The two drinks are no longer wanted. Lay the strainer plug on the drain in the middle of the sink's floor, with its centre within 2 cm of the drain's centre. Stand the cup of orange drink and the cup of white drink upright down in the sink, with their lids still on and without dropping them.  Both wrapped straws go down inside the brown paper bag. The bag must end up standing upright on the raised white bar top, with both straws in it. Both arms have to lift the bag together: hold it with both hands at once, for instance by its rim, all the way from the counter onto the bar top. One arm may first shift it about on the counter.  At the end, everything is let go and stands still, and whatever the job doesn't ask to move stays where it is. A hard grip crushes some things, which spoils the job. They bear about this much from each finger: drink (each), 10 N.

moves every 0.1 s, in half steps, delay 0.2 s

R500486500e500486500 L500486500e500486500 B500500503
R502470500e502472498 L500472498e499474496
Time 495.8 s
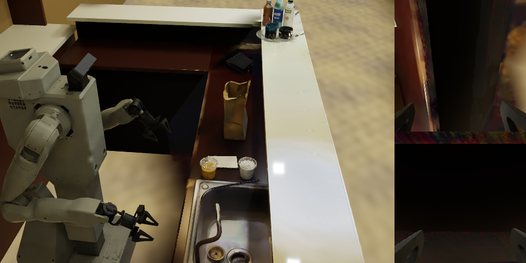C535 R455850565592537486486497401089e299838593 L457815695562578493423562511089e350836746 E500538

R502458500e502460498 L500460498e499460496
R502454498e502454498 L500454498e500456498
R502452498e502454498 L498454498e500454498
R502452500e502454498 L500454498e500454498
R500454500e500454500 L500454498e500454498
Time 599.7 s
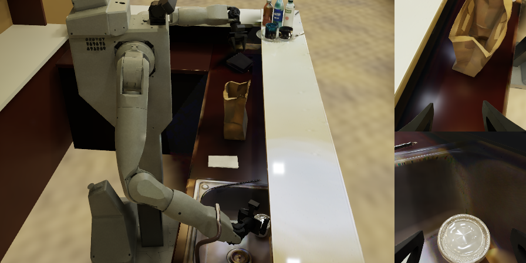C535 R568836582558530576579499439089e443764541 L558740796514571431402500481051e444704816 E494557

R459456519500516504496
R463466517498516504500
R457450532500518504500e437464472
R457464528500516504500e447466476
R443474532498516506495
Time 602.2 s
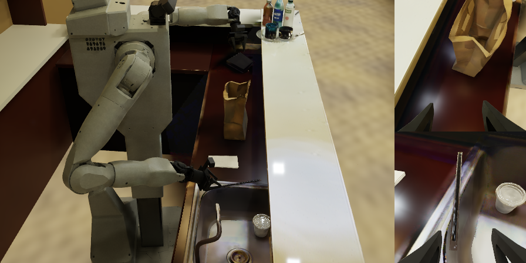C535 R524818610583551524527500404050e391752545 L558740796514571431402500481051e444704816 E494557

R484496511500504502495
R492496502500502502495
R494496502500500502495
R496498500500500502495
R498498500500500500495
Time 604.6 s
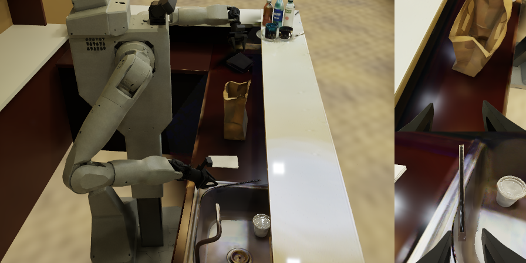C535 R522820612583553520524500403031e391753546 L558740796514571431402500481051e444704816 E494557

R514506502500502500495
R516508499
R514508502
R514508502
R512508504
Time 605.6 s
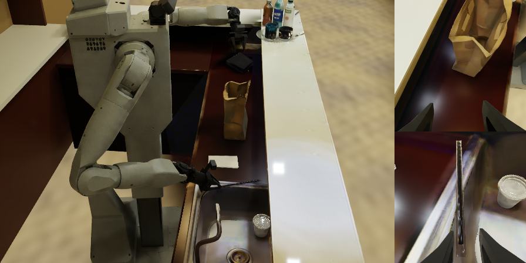C535 R526826613583553519522500403026e396757547 L558740796514571431402500481051e444704816 E494557

R508506504
R506508504
R504510502
R504510502
R504504502
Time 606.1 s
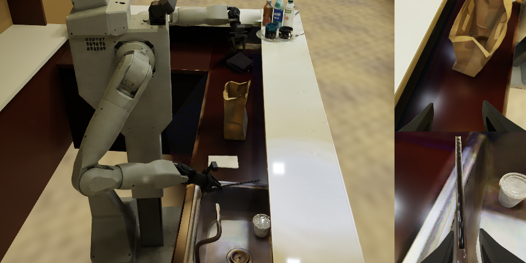C535 R528828613583553518521500402026e397759549 L558740796514571431402500481051e444704816 E494557

R504498500
R504496502
R504496502
R504496502
R504496502
R502496502
hold
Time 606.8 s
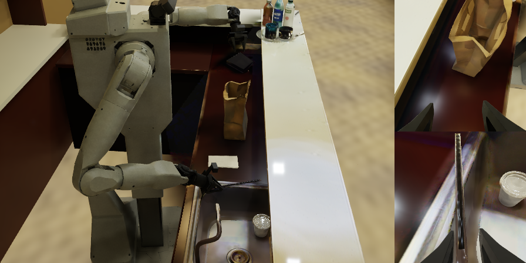C535 R528829613583553518521500402026e397760550 L558740796514571431402500481051e444704816 E494557

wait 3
R498496504500500500495
R498496508500498500495
R498496508500500500492
R500494504500500500492
R500496502500500500492
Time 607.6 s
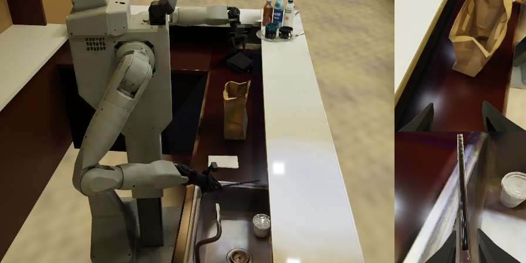C535 R528829614583553518522500402020e398760550 L558740796514571431402500481051e444704816 E494557

R500496500500500500494
R500496498500500500495
R500494498500500500495
R500496498500500500495
R500498500500500500495
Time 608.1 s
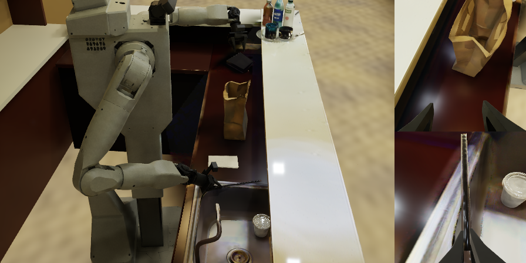C535 R528829615583553518522500402006e398760550 L558740796514571431402500481051e444704816 E494557

hold
R500496500
R500496500500500500506
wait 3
R500496500
hold
R500458500498496500500
R500420500498492500500
R500390506498488500500
R500392502496486500500
R500394512492480502500
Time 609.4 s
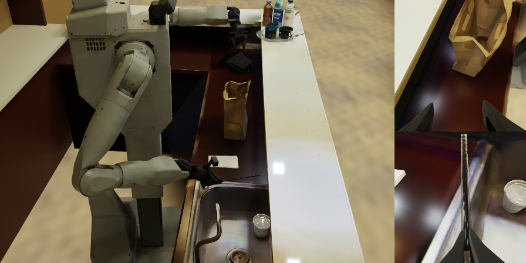C535 R528820616582553522526500403005e398757546 L558740796514571431402500481051e444704816 E494557

R505390520492476502500
R513384528490468502500e567458426
R517384531488464502500e585458423
R523378533486460502500e603456422
R527370533486460499500
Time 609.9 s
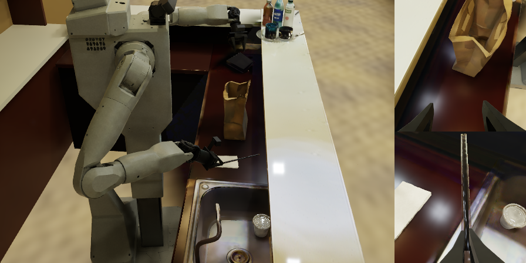C535 R528796620575558533543495410005e406749533 L558740796514571431402500481051e444704816 E494557

R525376533486460499500
R523380533486460501500
R525382535486462501500e636444449
R529376537486460501500e650436455
R534372547484454501500e671434464
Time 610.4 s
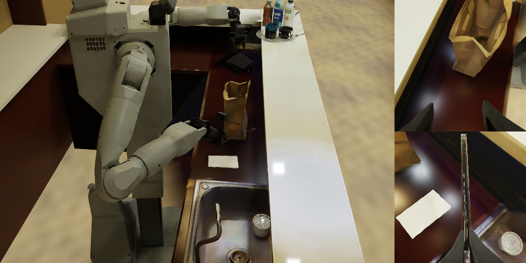C535 R534768628559564549571488430005e431741519 L558740796514571431402500481051e444704816 E494557

R534362559482446503500e693434477
R545352572478438503500e731408482
R538368563480446503500e710404482
R547356574476438505500e748372487
R544368564476444503500e728368486
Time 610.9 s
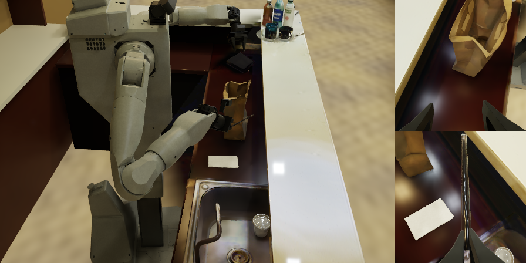C535 R536758635551566556581486443005e448736516 L558740796514571431402500481051e444704816 E494557

R540378555478450503500e708366485
R553370570474440505500e742352501
R550378562474446503500e724352500
R561368582470436505500e757334519
R559376572472440503500e741332517
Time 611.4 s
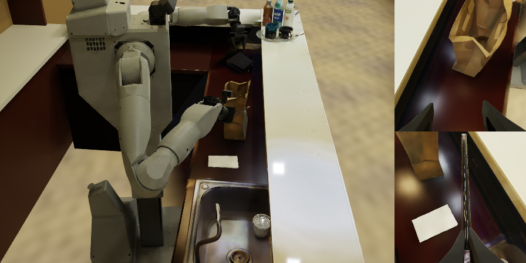C535 R538752641543567560587485454005e461733516 L558740796514571431402500481051e444704816 E494557

R554382562472446503500e723332514
R565380578470438503500e743330533
R561388570470444503500e725328530
R571384586468438503500e746324551
R567392578468442503500e728324546
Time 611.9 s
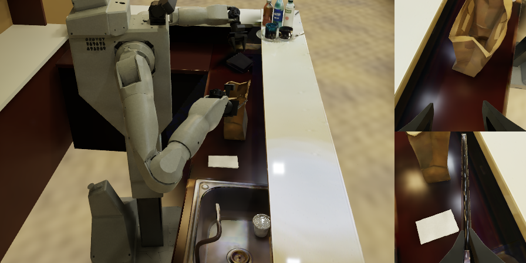C535 R540747646537568563591485463005e471729517 L558740796514571431402500481051e444704816 E494557

R562398568470446503500e712324542
R567398576468444503500e716320552
R575400591466438503500e731312574
R573406583468444501500e715314568
R582408599466438501500e729306588
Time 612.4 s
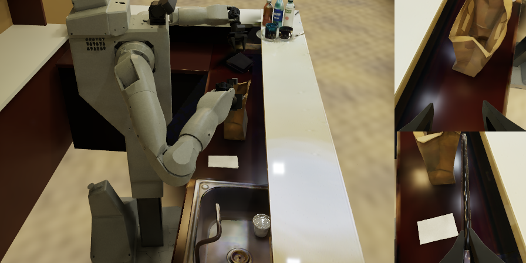C535 R543743652529571565595485474005e484723519 L558740796514571431402500481051e444704816 E494557

R577414589466442501500e711306582
R584416599466440499500e716300596
R577422587466444499500e695302589
R586426603466440499500e704296609
R581430591468446497500e686302599
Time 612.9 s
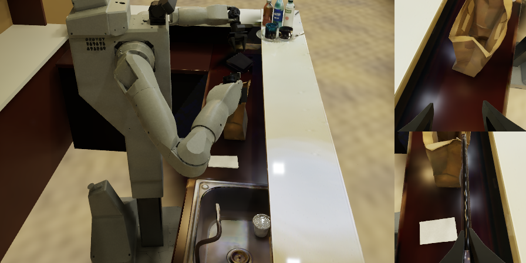C535 R546740659519573565598487486005e497717524 L558740796514571431402500481051e444704816 E494557

R590436605466442497500e690296621
R596440617464438497500e695294641
R590444603466444495500e673306630
R596450615466440495500e673308648
R586454599468448495500e651324633
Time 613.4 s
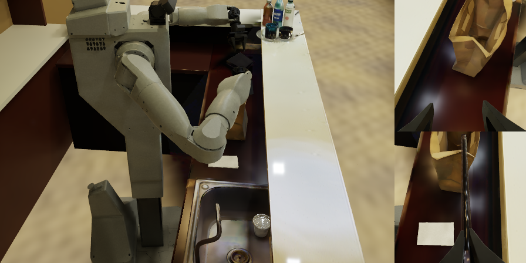C535 R550737666510576564599488499005e509709530 L558740796514571431402500481051e444704816 E494557

R592458607468446495500e648332651
R594462617468444495500e642346667
R584464599472452495500e617370646
R582468605474452495500e608386654
R578470607478454495500e596410659
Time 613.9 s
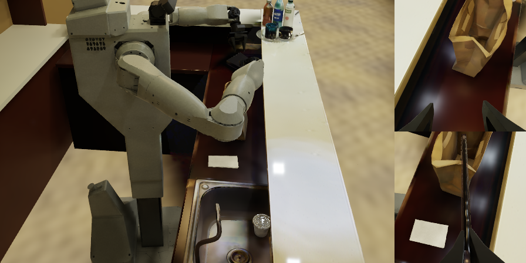C535 R559735679495582558597490522005e526695546 L558740796514571431402500481051e444704816 E494557

R570476604480458497500e580434653
R553484584486468497500e558460624
R543490575488472498500e544478608
R530494561492480500500e531490589
R520496545496486500500
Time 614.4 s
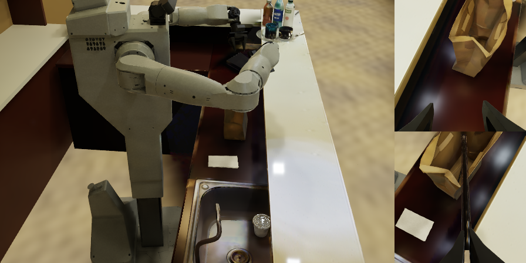C535 R571731695484588545588492547005e539684568 L558740796514571431402500481051e444704816 E494557

R511496530496490500500
R513496522498492500500
R513496518498494500500e507512528
R509496516e505516524
R509498518500496500500
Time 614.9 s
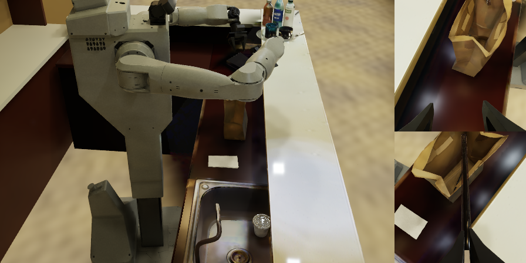C535 R573732703479589541584494555005e543683580 L558740796514571431402500481051e444704816 E494557

R505502516498494502500
R504502514496494502500
R504498512
R502498506e500510508
Re500512500
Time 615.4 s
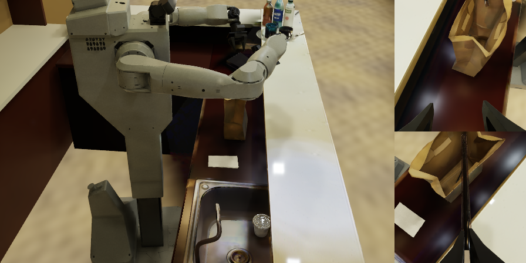C535 R575732707477589539582495558005e544685585 L558740796514571431402500481051e444704816 E494557

hold
hold
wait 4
R488522512492500490500
R477546525483502481500
R471546531483500481500
